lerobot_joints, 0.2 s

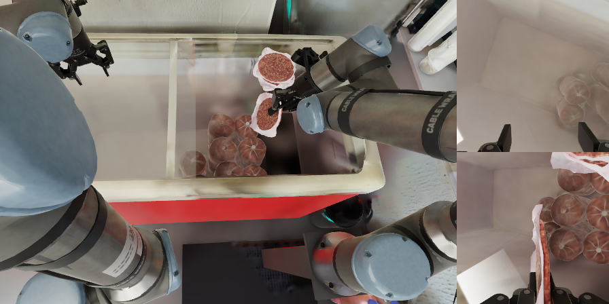R joints -74 -101 -132 -29 120 16, 428 -179 42, -3 51 -86, 2 -86 -51, 12. L joints -74 -103 -111 -57 91 -5, 536 321 87, -1 1 -100, 35 -94 -1, 70. Camera 56 41 722, 35 -10 -93, -10 -99 7
{"right_j1.pos": -74.0, "right_j2.pos": -101.0, "right_j3.pos": -132.3, "right_j4.pos": -29.3, "right_j5.pos": 119.5, "right_j6.pos": 15.7, "right_grip.pos": 14, "left_j1.pos": -74.0, "left_j2.pos": -102.8, "left_j3.pos": -110.6, "left_j4.pos": -56.9, "left_j5.pos": 90.9, "left_j6.pos": -4.6, "left_grip.pos": 80}

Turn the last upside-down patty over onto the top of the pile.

{"right_j1.pos": -64.6, "right_j2.pos": -96.2, "right_j3.pos": -130.7, "right_j4.pos": -35.7, "right_j5.pos": 106.4, "right_j6.pos": 24.2, "right_grip.pos": 14, "left_j1.pos": -74.0, "left_j2.pos": -102.8, "left_j3.pos": -110.6, "left_j4.pos": -56.9, "left_j5.pos": 90.9, "left_j6.pos": -4.6, "left_grip.pos": 80}
